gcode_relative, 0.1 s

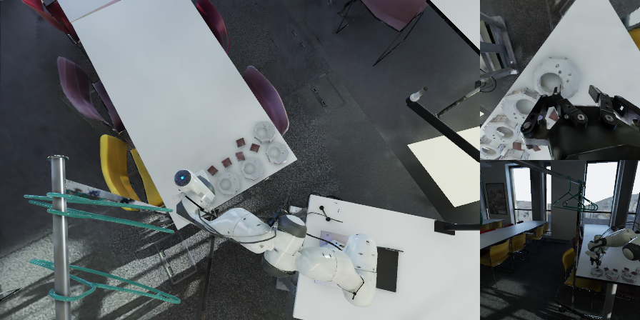R 740 -187 61, 1 0 -100, 100 -7 1, 68. Camera 469 -36 1442, 6 -25 -97, -98 -22 0

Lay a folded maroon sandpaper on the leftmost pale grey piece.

G91 G1 X-6.3 Y-19.1 Z-0.4 A0.0 B0.0 C8.6 S68.5
